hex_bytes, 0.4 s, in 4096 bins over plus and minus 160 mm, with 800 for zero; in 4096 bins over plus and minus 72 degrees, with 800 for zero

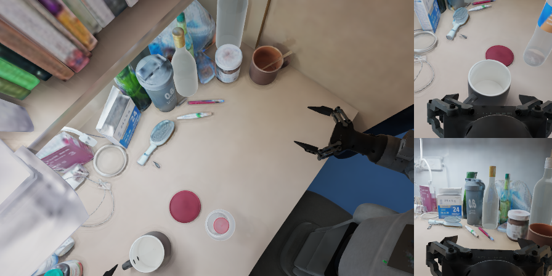R 241 654 237, -88 23 42, 44 1 90, 103. L -168 696 -122, 21 77 60, 94 0 -33, 103. Camera 800, -1 96 29, 100 1 0

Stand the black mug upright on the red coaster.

8008008008008008000007F2801A8F800800800000
